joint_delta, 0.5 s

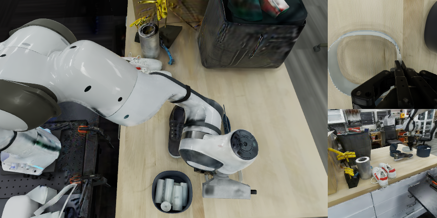R joints 0 40 -12 -98 10 132 -104, 642 -126 50, -7 0 -100, -99 8 7, 3. Camera 481 -261 845, 2 46 -89, 100 -6 -1

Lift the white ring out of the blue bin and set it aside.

R494532510521511521502497
